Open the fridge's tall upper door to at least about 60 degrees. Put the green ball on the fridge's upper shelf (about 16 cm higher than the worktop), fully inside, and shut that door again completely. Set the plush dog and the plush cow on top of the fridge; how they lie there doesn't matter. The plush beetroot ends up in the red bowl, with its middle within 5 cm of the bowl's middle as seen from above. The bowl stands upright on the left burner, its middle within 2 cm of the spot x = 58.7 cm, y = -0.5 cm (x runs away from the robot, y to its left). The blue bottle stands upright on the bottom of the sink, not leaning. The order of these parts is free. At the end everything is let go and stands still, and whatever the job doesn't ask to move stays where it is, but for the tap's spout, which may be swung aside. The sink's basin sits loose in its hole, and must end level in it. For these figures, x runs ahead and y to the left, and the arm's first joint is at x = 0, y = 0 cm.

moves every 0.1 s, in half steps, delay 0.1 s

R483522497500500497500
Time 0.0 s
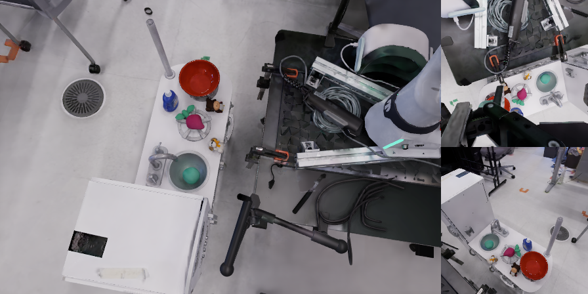C575 R556626364501597477461479410088e658563319

R468544492
R451568489500498494500
R440580486499498493500
R434586483497500491500
R449562487497502494500
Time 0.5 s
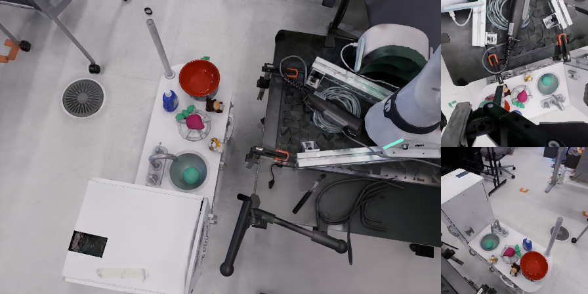C575 R551634363504597477462480410088e654561321

R449560487497502494500
R447562487499502496500
R441570484499502496500
R454556486
R454560486500504494500
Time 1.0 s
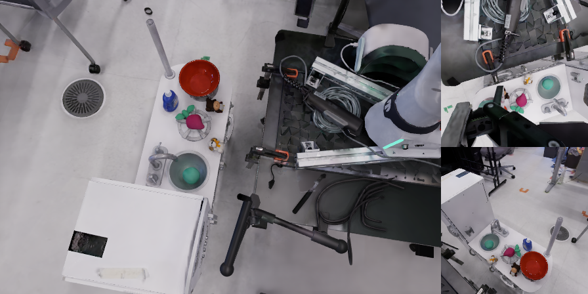C575 R543647361508597476463481409088e643556326

R451564486500504494500
R444574485500504494500
R455558485
R454564486499504496495
R451568486499504496495
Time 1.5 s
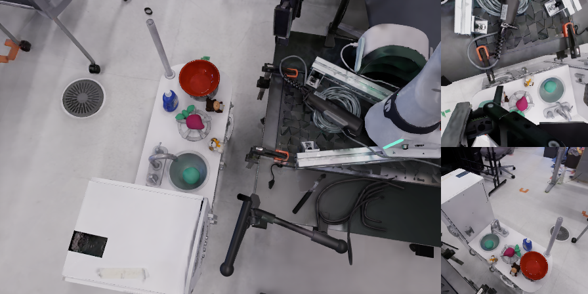C575 R536659359511596476462482409087e632552329

R445576486
R455560488
R455564488500502497500
R452568488500502497500
R445576486500502497500
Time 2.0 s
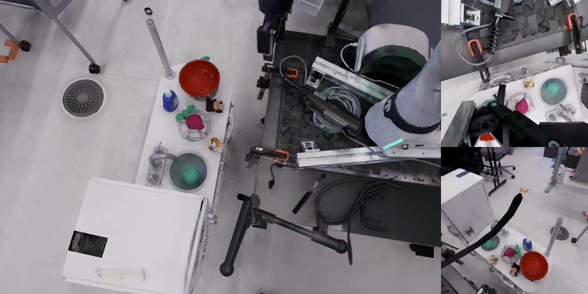C575 R530671357513596476461482409083e619551332

R454558489
R451564492
R446568493500502497500
R442578492
R452560493
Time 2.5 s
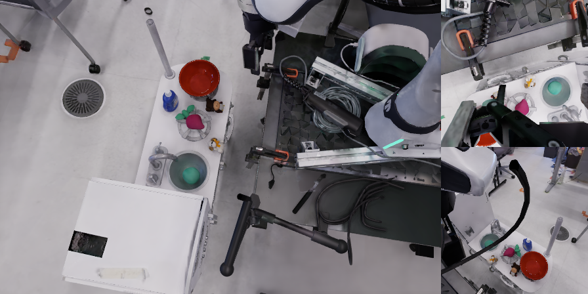C575 R524683354515596476460484410083e606552335

R451566492499500496500
R449570490
R442580489
R452564493
R454570492
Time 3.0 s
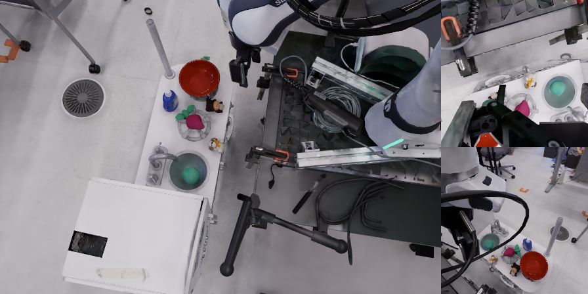C575 R518696352517596476459485410083e592555336

R451574492499500499500
R445584489
R454566492
R454574492
R452578490
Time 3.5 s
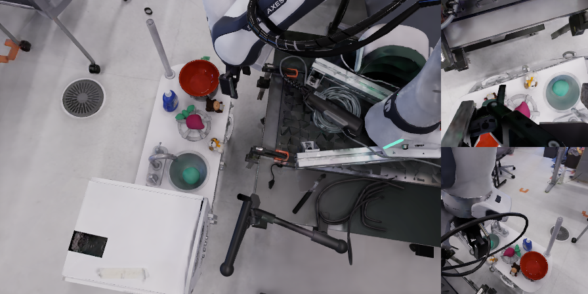C575 R513709350518595476458485410083e579561337

R448586489
R456568492
R456574492
R455578490
R451588489
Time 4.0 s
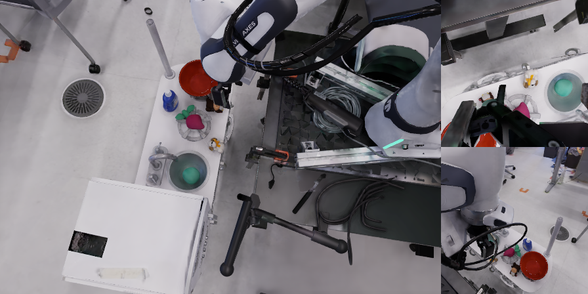C575 R508721348519595476458486410083e567568338

R459570492
R459576492
R458582491
R454590489
R461572491
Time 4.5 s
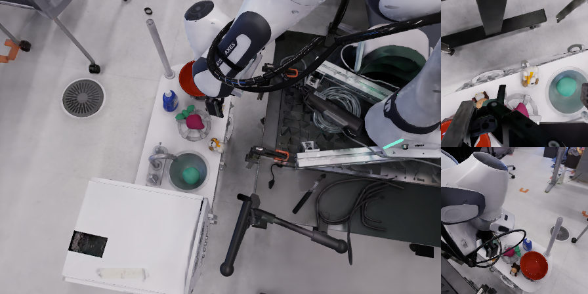C575 R503734346519595476459486410083e557578339

R462578492
R462582492
R458592491497502503500
R463574493
R465580492
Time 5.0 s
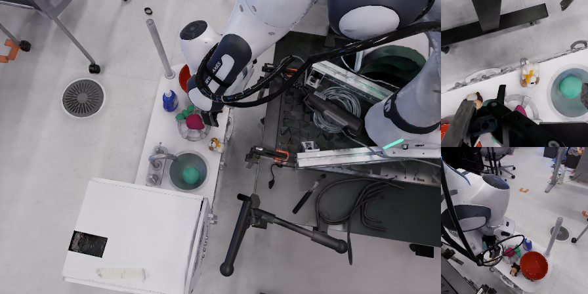C575 R500748344520595477459486410083e549588339

R463586491497502506500
R462594489497502506500
R468576492497502506500
R470578492497502506500
R472574494497502506500
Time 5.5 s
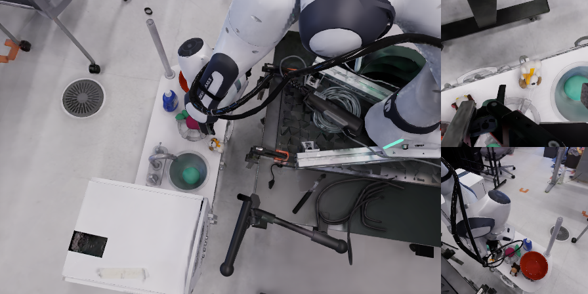C575 R497762342519595477458486410083e543600340

R472572491497502506500
R473566492497502506500
R475556494497502506500
R476548495496502504500
R477540497496502504500
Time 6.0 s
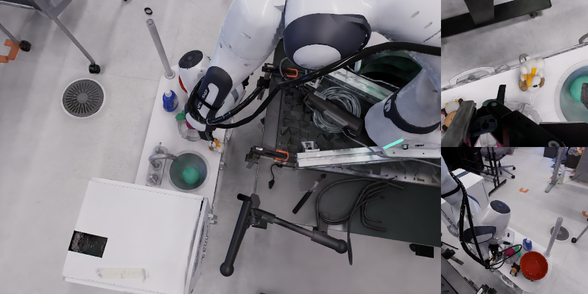C575 R496773340519595476458486410083e539610340

R479532498497502506500
R482528498497502506500
R483526497497502506500
R483526497497502506500
R483526497497502506500
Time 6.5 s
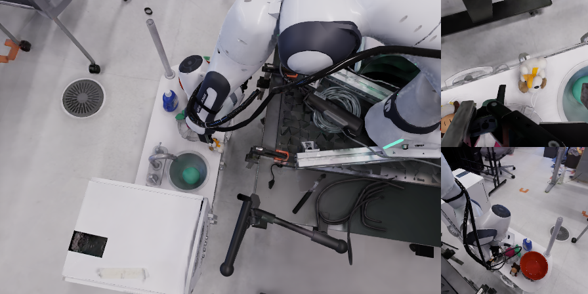C575 R495778340519595476458486410083e538614341

R483520500497502506500
R483516500
R484510501
R484506501
R484506501
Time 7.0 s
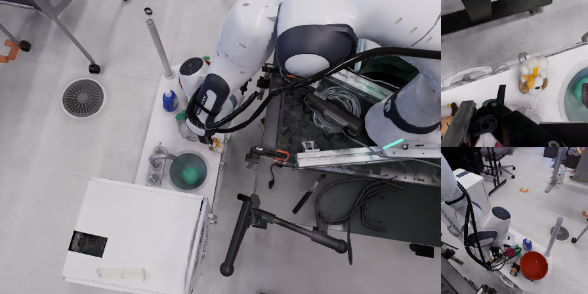C575 R495780339518595476457486411083e537616341

R486504500
R489504500
R493504501
R497504500
hold
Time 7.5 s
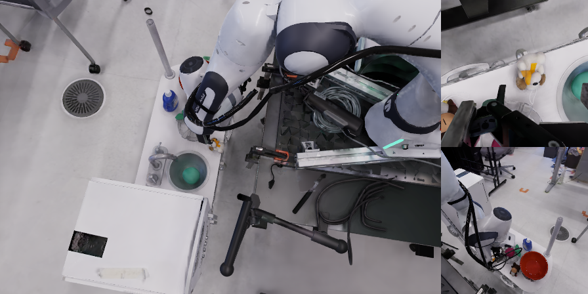C575 R494780340516595475457484411083e537617342

hold
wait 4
R503520494
R505542487
R508568482
R509584480
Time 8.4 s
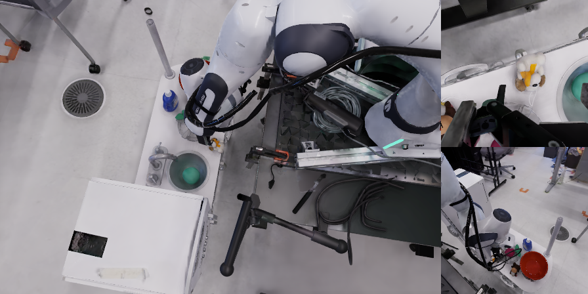C575 R494783338516595474457483411083e537620342

R507584485
R502564490
R497552494
R493542496
R493536496
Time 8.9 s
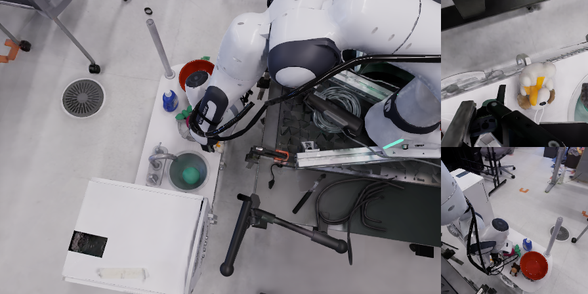C575 R496795336516595474457483411083e536630342

R494534494
R496526496
R497524497
R497522497
R497522497
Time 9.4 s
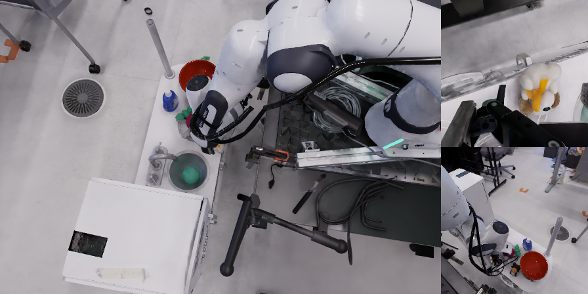C575 R496800335516595474457483411083e536635342

R499522496
R499522496
R497516497501498501460
R497512497501498501460
R497508500501498501460
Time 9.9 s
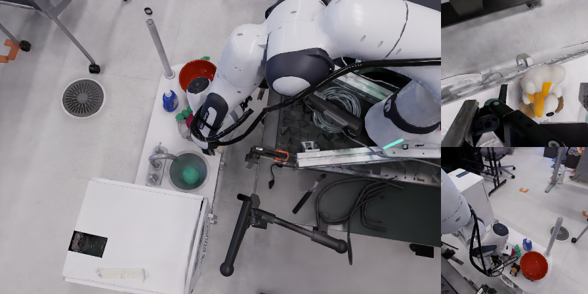C575 R496803335516595474457483411074e536638342

R497504500501500501460
R497502500501500501460
R499502499501500501460
R499502499500500500460
R501502499500500500463
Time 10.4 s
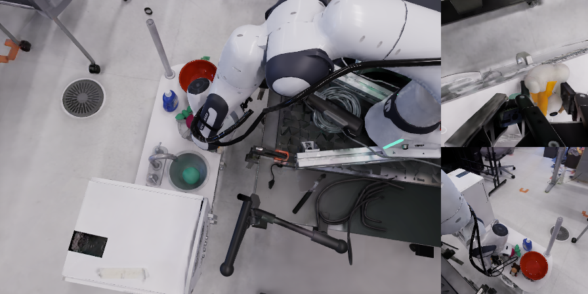C575 R496803335515595474457483411037e536638342

R500502500500500500463
R500502500500500500464
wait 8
R500468500
R500438500
R497392494
R497352489499498496490
R496326476
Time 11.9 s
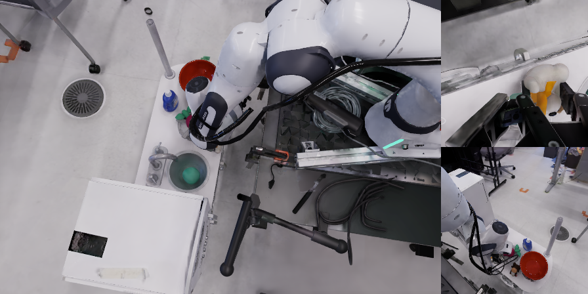C575 R493799335514596474457482411036e536634341

R509356475497500494490
R514354465496500490490
R515354458496502490490
R508344448495502489490
R500334442496504490490
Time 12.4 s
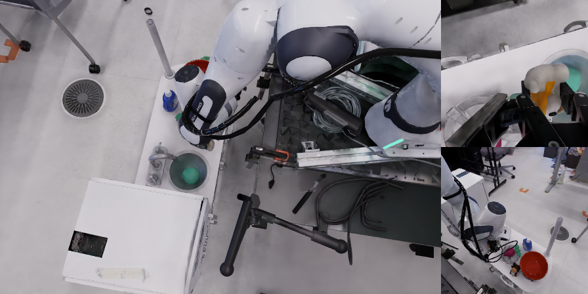C575 R487776330512596473460480411036e538615339

R497328436496504490490
R497330433496504490490
R497334433496502490490
R499338435496502490490
R499342435499502490490
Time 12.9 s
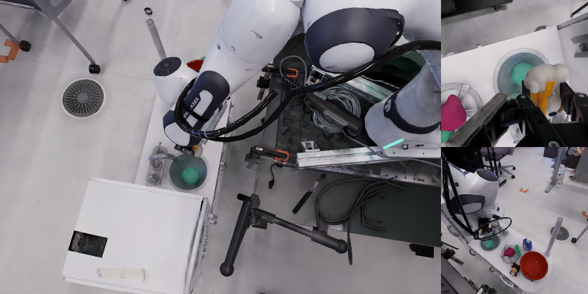C575 R478750317512594469460476412036e543597333

R499346435499502490490
R499350435499502490490
R497354433500502492490
R495358433500502492490
R489362428500502492490
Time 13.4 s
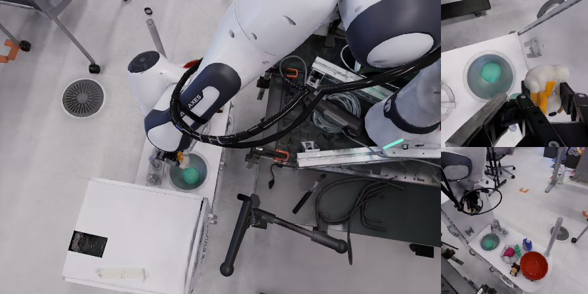C575 R470725302511593465460472413036e551584327

R485368423500502492490
R481376416502502493490
R479384412502502493490
R482408415502502493490
R485428420503502492490
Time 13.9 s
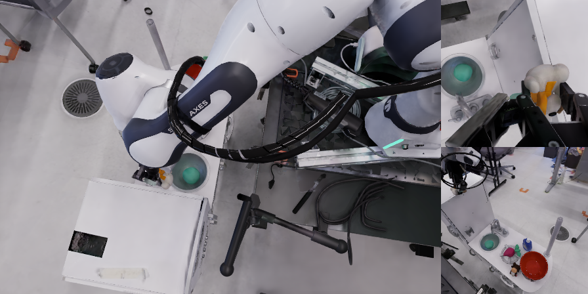C575 R463702284510592462460469414036e556578323

R488446429503502492490
R495464457504502490490
R491492456503502489490
R488516453503502489490
R484532446503502489490
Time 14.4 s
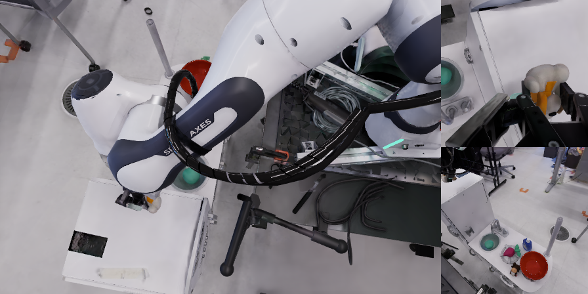C575 R458693270509591460460466415036e556578319

R488530459503502489490
R492536472504502490490
R495536486504502490490
R496536493504504490490
R497532494506504492490
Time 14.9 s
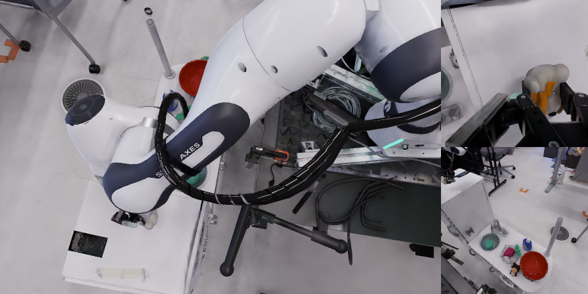C575 R456700262511590459459466415036e551585316

R499524496506504492490
R500520497506502492490
R500516497504502493490
R500516500504502493490
R501516501504504493490
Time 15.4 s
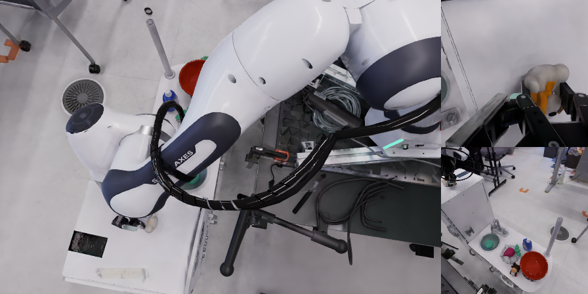C575 R455705260513590458459466415036e549589315

R501518501506504492490
R503512503506504494490
R503508503506502494490
R503502503506502494490
R504498504506502494522
